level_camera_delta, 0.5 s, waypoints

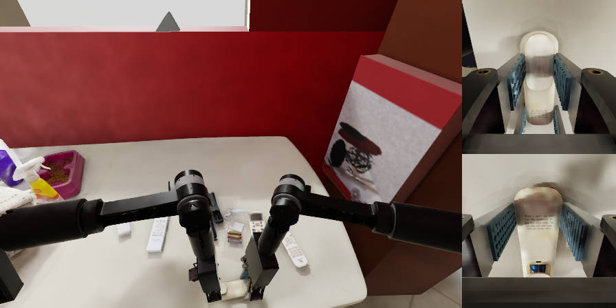R 44 712 253, -18 98 -4, 17 -1 -99, 43. L -47 683 237, 5 100 1, -17 0 99, 28. Base. Camera 730, 0 64 77, 100 0 0

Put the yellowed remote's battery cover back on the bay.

R500500500500500500457 L501505501500500500494 B500500500
